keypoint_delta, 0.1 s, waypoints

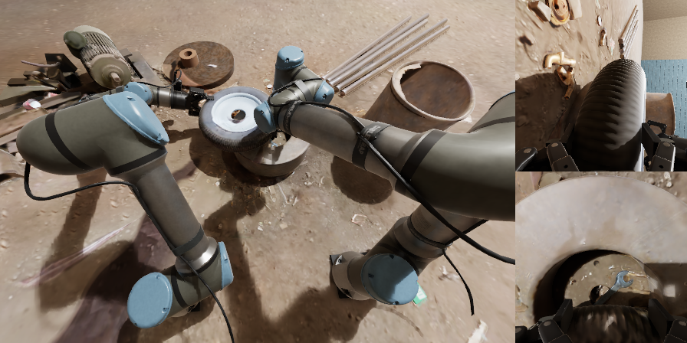R 80 634 510, -1 100 -1, -35 -1 -94, 88. L -214 637 649, 93 35 15, 34 -94 6, 77. Camera 772, -1 90 44, 100 1 0

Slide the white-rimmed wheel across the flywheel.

R490500503501500500499500500 L488500504495512500504487501
